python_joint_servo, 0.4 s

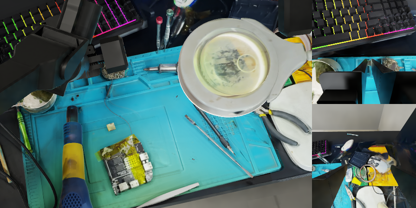R joints -1 68 65 -37 1 1, 351 -318 247, 75 -3 -66, -4 -100 0, 86. L joints -33 117 82 -25 -13 -32, 432 74 48, 52 -7 -85, 2 -100 10, 6. Camera -50 25 792, 44 -9 -89, -20 -98 1
right.servo_j([-0.013, 1.186, 1.127, -0.653, 0.015, 0.013])
right.gripper.move(0.086)
left.servo_j([-0.574, 2.050, 1.428, -0.436, -0.224, -0.563])
left.gripper.move(0.006)

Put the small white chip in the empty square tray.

left.servo_j([-0.573, 2.176, 1.619, -0.659, -0.232, -0.563])
left.gripper.move(0.003)
